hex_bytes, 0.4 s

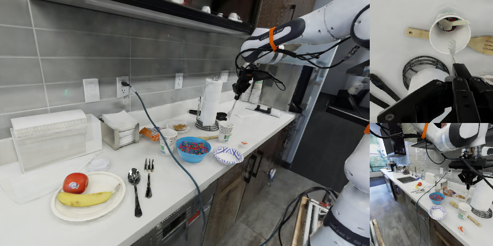R 309 255 988, -8 98 19, -78 6 -62, 2. Camera 535, 5 40 91, 99 -11 0

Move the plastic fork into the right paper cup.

8407D1A01800800800FFF
